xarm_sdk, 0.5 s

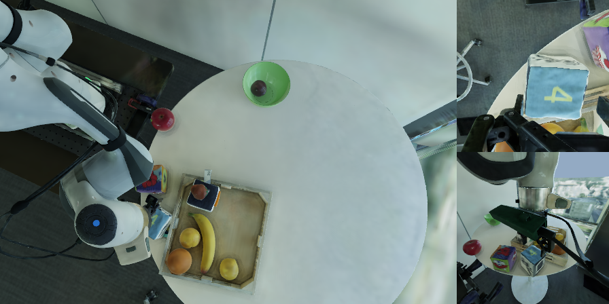R 411 -251 106, 0 1 -100, 11 99 1, 88. Camera 610 -154 977, -8 19 -98, 92 40 0
arm.set_servo_cartesian([411.0, -251.4, 105.9, 179.4, -0.1, 174.0])
arm.set_gripper_position(850)

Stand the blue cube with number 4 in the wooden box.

arm.set_servo_cartesian([412.3, -253.5, 103.0, 180.1, -0.1, 173.9])
